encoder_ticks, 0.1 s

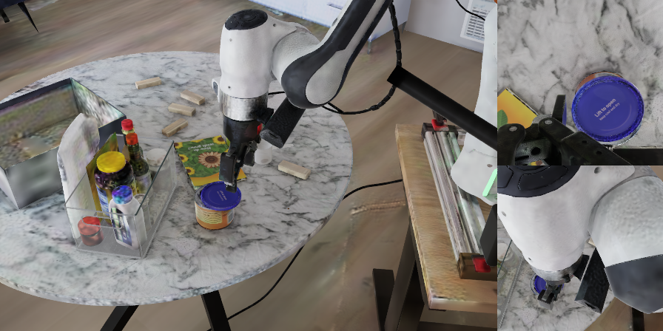R joints 1 13 16 -128 -9 145 41, 532 162 125, 5 -2 -100, 29 96 0, 88. Camera 425 992 814, 8 -78 -62, -99 -10 -1
2059,2201,2234,590,1943,3697,2512,88

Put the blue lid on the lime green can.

2064,2211,2227,596,1925,3710,2532,88
